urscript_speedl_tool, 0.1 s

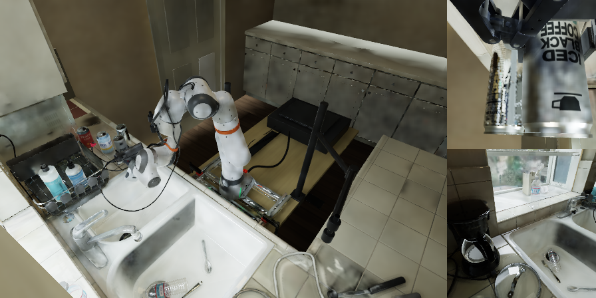R -546 926 1059, -66 6 75, -75 1 -66, 57. Camera 1001, 0 66 75, 100 0 0

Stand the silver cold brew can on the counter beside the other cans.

speedl(in_tool([0.000, 0.001, -0.003, 0.00, 0.00, 0.00]), a=5)
rq_move(90)
